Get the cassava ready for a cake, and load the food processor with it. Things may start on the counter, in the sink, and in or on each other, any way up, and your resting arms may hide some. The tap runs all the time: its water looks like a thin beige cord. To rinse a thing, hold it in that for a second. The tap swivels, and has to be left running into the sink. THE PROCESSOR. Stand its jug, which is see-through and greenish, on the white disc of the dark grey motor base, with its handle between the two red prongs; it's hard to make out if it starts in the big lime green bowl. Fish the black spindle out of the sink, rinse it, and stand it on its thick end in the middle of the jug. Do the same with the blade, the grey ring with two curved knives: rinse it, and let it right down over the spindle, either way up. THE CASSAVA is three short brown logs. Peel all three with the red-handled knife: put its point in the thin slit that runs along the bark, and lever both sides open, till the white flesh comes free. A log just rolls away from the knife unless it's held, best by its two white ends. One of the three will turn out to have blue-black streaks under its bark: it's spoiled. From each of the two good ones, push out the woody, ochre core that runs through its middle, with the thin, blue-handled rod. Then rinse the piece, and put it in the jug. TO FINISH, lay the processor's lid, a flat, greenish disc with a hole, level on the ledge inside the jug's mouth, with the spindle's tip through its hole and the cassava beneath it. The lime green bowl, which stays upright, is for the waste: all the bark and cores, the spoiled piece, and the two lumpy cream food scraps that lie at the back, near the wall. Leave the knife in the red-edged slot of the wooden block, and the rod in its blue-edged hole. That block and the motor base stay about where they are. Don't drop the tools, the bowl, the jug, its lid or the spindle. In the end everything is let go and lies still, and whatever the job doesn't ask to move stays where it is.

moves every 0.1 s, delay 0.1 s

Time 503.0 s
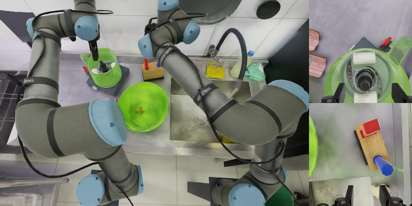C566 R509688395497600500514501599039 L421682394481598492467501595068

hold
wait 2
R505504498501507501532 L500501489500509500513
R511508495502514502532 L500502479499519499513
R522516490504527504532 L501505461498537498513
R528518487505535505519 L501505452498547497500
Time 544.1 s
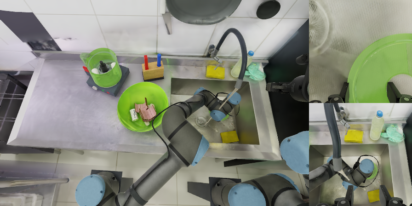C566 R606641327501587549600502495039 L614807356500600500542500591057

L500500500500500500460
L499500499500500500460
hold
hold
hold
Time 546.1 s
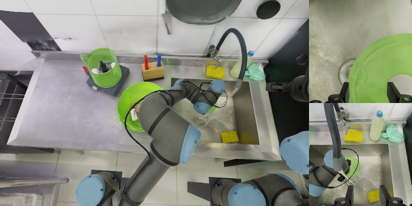C566 R606641327501587549600502495039 L577773357500600500542500591056

L454440504500497500490
L460435504500496500490
L464433503501496500490
L468429503501495500490
L468429502500495500490
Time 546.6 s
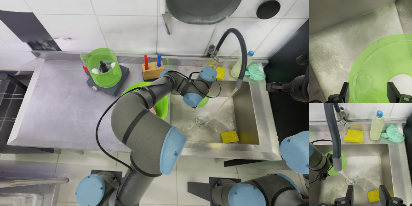C566 R606641327501587549600502495039 L558745358499600500538501593056

L468429502500495499490
L468429502500495499490
L466432502500495500490
L464435503500495500490
L459441506500495500490
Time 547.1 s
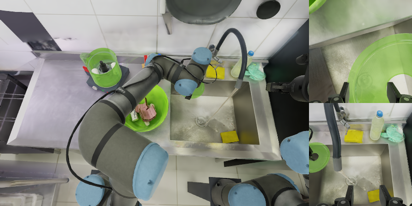C566 R606641327501587549600502495039 L543714358499600499530501595056

L455446507499495500490
L449454509498495500490
L446459509498495500490
L440467511498495500490
L435472512497495501490
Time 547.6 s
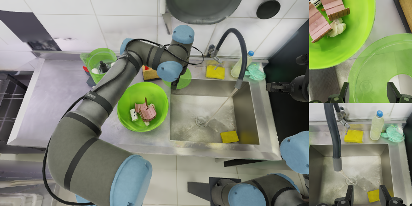C566 R606641327501587549600502495039 L521692360499600496522504597056

L430478514497495500490
L428482515497494500490
L426484515497494500490
L426485515496494501490
L427484515496495501490
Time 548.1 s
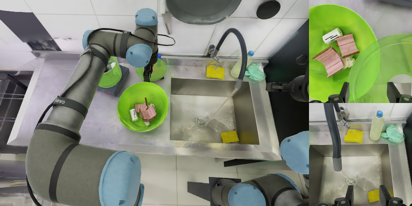C566 R606641327501587549600502495039 L488684365499600490514510599056

L427484516497495501490
L430487516497495501490
L432490517498496501490
L438497518498497500490
L440502519
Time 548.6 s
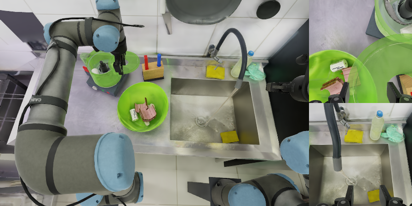C566 R606641327501587549600502495039 L456678371499599485506515599056

L445508520
L447510521
L450513522
L450513522
L459511518
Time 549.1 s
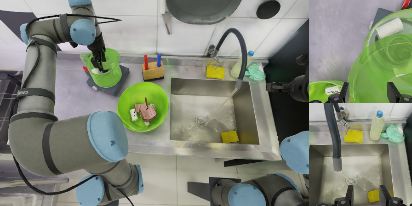C566 R606641327501587549600502495039 L432682379499599484506516599056

L468508514
L484504508
L492502504
L499500502
hold
